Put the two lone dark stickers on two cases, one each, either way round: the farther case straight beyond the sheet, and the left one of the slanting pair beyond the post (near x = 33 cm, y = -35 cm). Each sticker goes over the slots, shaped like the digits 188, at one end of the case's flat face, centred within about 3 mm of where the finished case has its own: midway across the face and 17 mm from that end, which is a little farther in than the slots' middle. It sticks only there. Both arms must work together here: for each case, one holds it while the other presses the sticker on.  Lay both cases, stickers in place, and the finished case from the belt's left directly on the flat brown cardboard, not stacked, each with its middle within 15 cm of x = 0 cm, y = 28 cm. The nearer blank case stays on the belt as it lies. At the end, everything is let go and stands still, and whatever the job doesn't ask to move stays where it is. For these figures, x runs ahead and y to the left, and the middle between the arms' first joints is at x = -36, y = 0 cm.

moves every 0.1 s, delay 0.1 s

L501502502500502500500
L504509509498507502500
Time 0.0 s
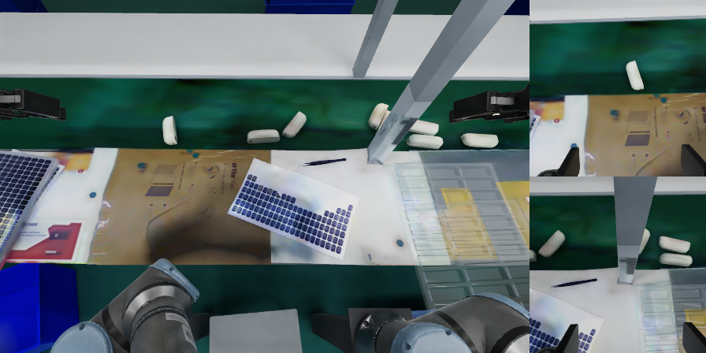C564 R594589318500589546600500499088 L411590319500589546600501499087

L509519520496515503500
L518533532494525506500
L529548545491536508500
L544565555490546510500
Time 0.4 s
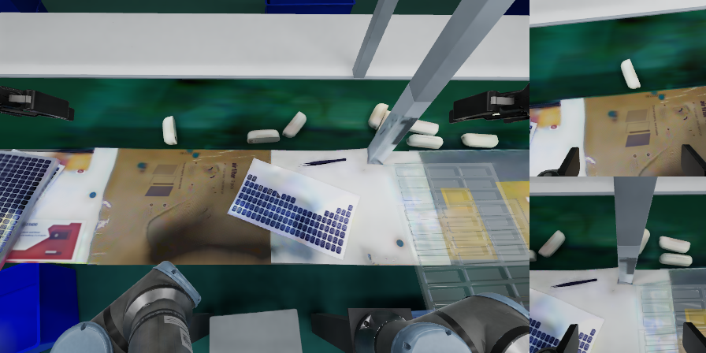C564 R594589318500589546600500499088 L413594323503590544599503488087

L562581562488555512500
L581597563488562514500
L569579548490550511500
L584589543490553512500
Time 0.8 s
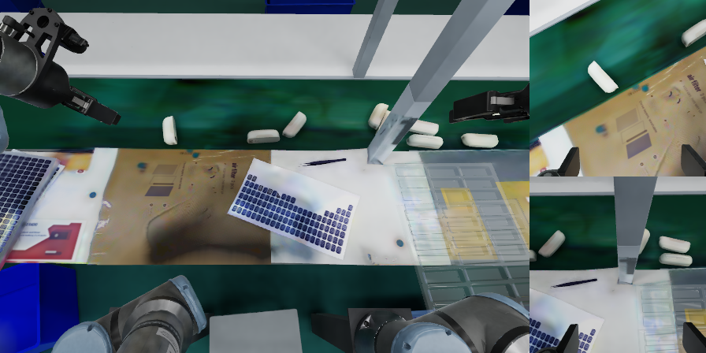C564 R594589318500589546600500499088 L425611337510594532585509448087

L598599534490557513500
L581581524493546511500
L597594516492552512500
L573570508495538508500
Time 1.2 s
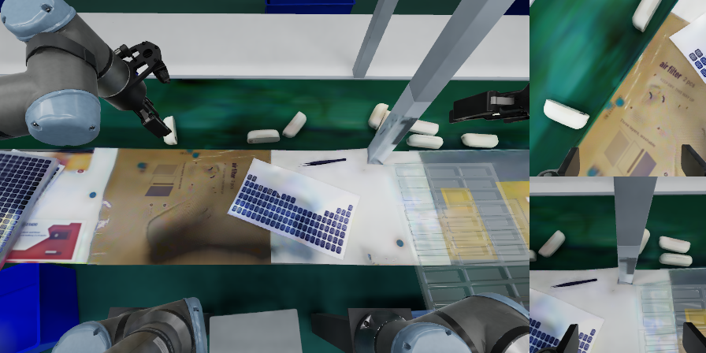C564 R594589318500589546600500499088 L445632347512597520554510416087

L588583500494544510500
L599594490493549511500
L581578489495540509500
L588585479494544510500
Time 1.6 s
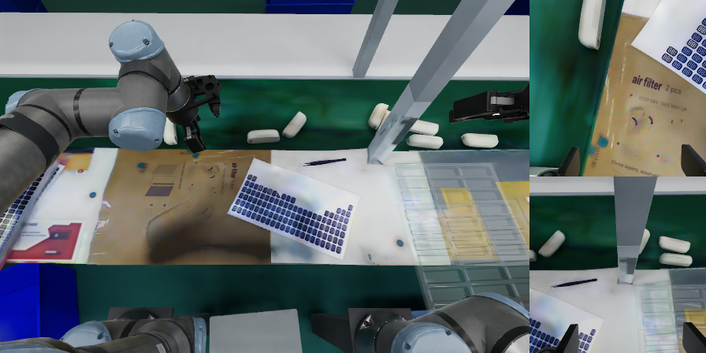C564 R594589318500589546600500499088 L466651348510599510519508402087

L586586471494544509500
L584585465495544509500
L575577464495540508500
L557560469496531506500
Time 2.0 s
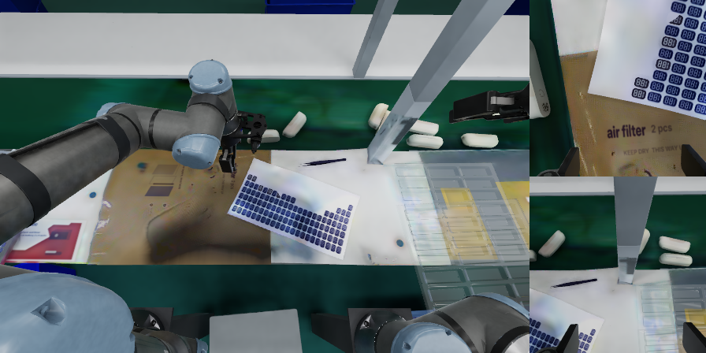C564 R594589318500589546600500499088 L487672343504600503483504402087

L537540478498520504500
L521524486499512503500
L511513492499506502500
L505507496500503501500
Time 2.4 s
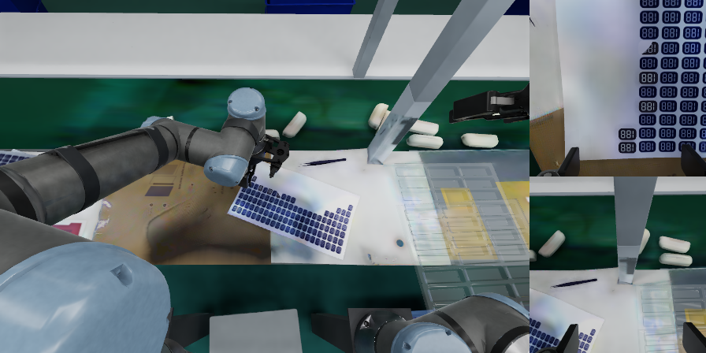C564 R594589318500589546600500499088 L498683337500600500462500407087

L502504498
L501502499
hold
hold
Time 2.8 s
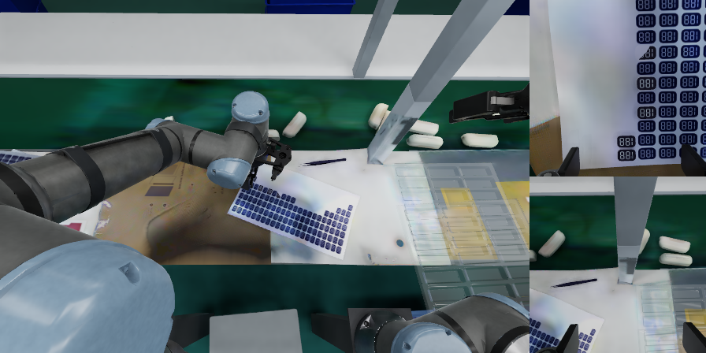C564 R594589318500589546600500499088 L498684336500600500461500408087

hold
hold
hold
L500502501500500500460
L500505501500500500460
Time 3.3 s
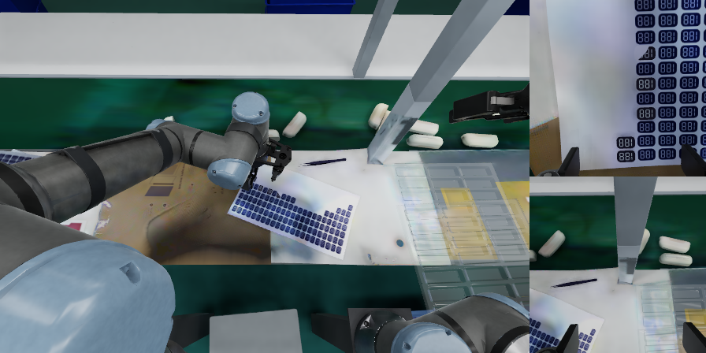C564 R594589318500589546600500499088 L498684336500600500461500408087

L500507501500500500460
L500509501
L500509501500501500460
L500507501500501500470
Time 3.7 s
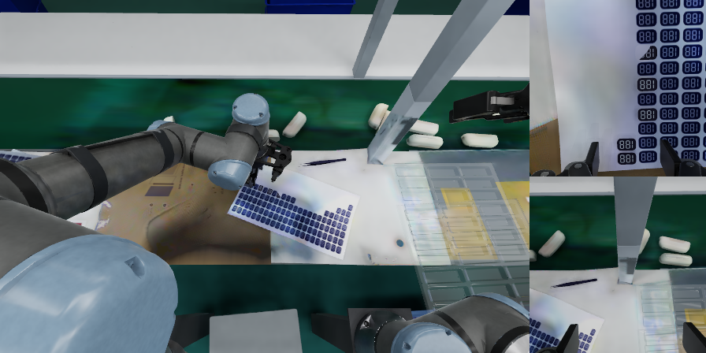C564 R594589318500589546600500499088 L499686336500600500461500408052

L500506501500501500480
L500506501500500500480
L500506501500500500493
L500506501
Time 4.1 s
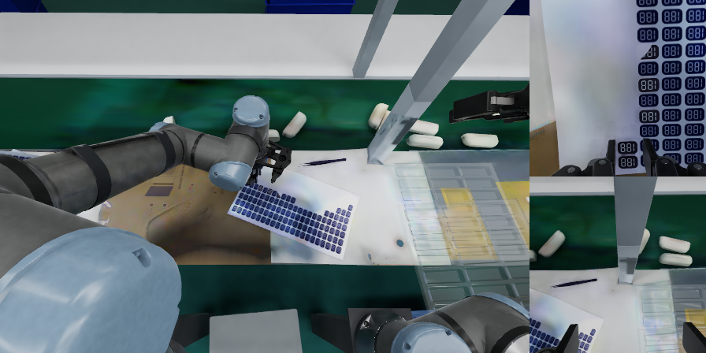C564 R594589318500589546600500499088 L499687336500600500460500408027

L500505500
L500505500
L500505500
L500505500
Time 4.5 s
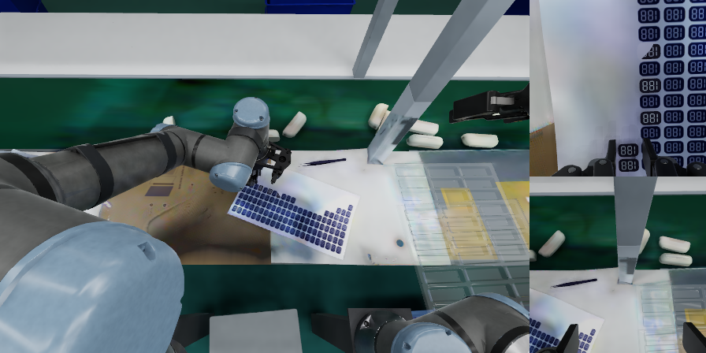C564 R594589318500589546600500499088 L499689336500600500460500408027

L500503500
L500503501
L500503501
L500504501
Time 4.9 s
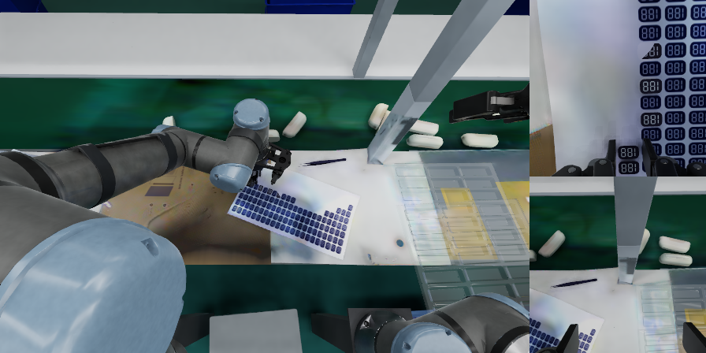C564 R594589318500589546600500499088 L499690336500600500460500408027

L500504500
L500504500
L500504500
L500504500
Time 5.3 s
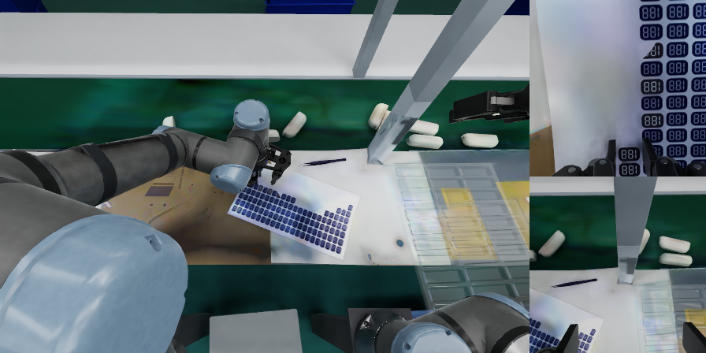C564 R594589318500589546600500499088 L499691336500600500460500408027

L500503500
L500502500
hold
hold
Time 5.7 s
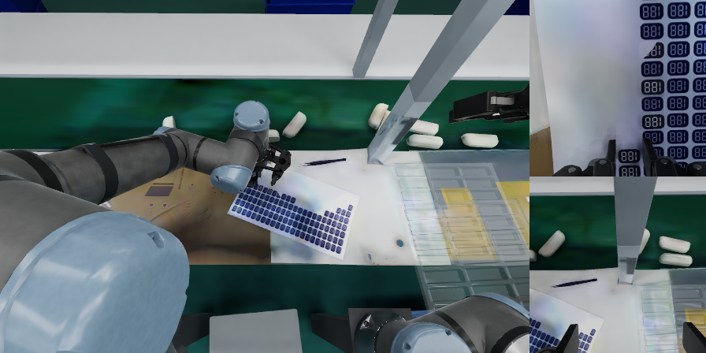C564 R594589318500589546600500499088 L499691336500600500460500408027

hold
L500500500500500500488
L500500500500500500488
L500500500500500500487
hold
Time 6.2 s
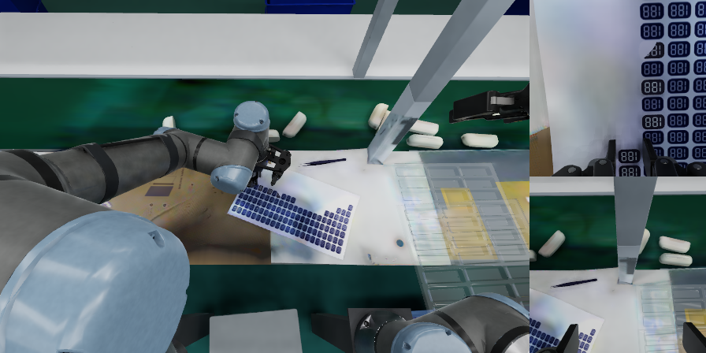C564 R594589318500589546600500499088 L499691336500600500461500408018

L500497499
L500497499
L500497499
L500498500
L500498500
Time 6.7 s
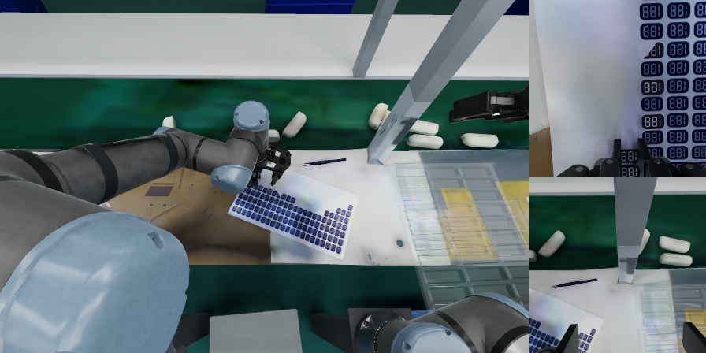C564 R594589318500589546600500499088 L499691336500600500461500408018

hold
hold
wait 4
R496502500500495499500 L500494500500503499490
R492504501500490498500 L500488500501505497490
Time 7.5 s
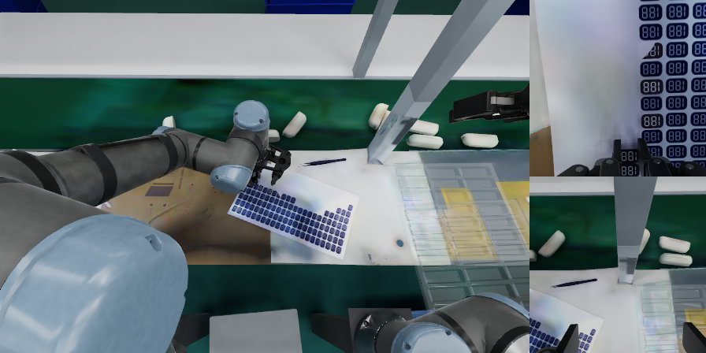C564 R594589318500589546600500500088 L499691336500600500460500408018

R488507501499486498500 L499483501502511494490
R485508501499483497500 L497479502503516491490
R484509501499481497500 L495478502504520489490
R483510502499481497500 L494478504505523487490
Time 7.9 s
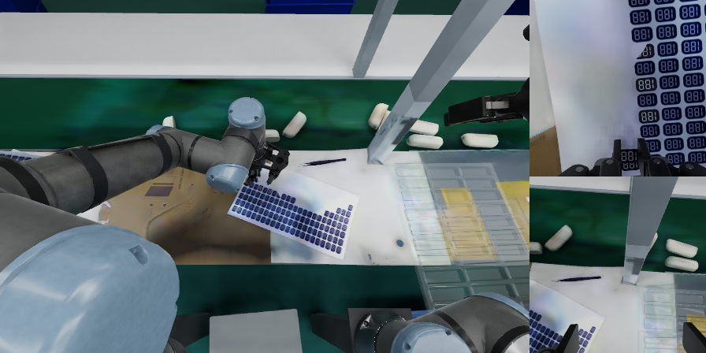C564 R591591318496589545599498511088 L498686336505600502452504413018

R483510502499480497500 L492478504506523487490
R483510502499480497500 L491478505506523487490
R487508501499485498500 L492483504505518490490
R487508501499485498500 L492483504504517490490
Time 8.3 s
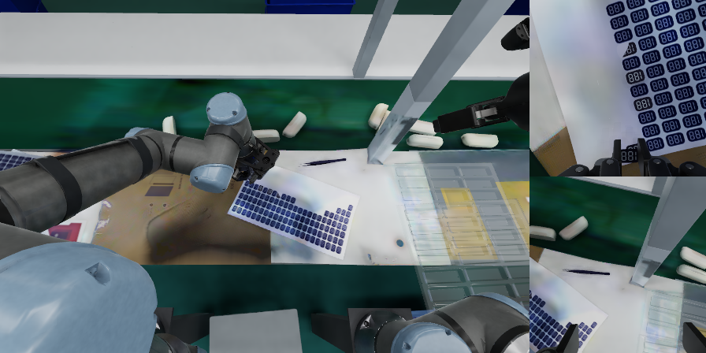C564 R588593318492590543597496525088 L497682337515599504438513422018

R487508501499485498500 L491483504504517490490
R486508501499483497500 L490482505504518489490
R484509501499482497500 L488481505504519489490
R488507501499485497500 L491486504504515491490
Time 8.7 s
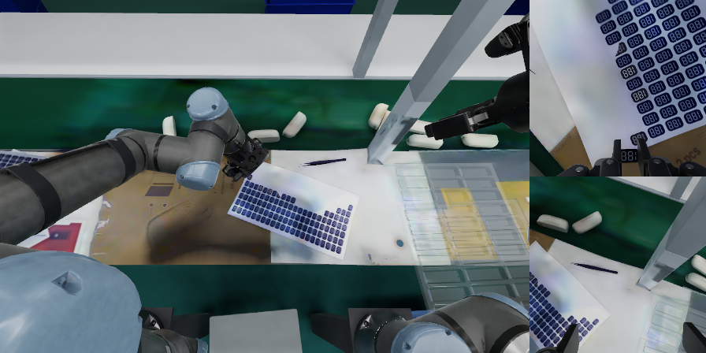C564 R585595318488590542593495538088 L495677338524597505429521433018

R487507501499485498500 L490486504504515492490
R487508501499484498500 L490485504504516491490
R485509501499483497500 L488484505504517491490
R484509501499482497500 L487482505504518490490
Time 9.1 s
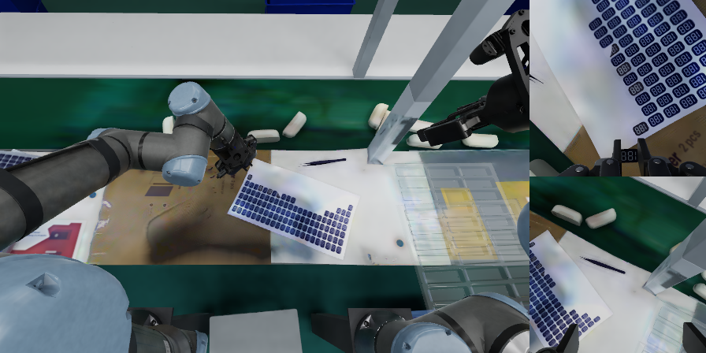C564 R581596319484591539586493551088 L492673339533594504422530445018

R484510501499481497500 L486481506504519489490
R483510501499480497500 L486480507505519489490
R487508501499485498500 L489485506504514492490
R487508501499485498500 L489485506504514492490
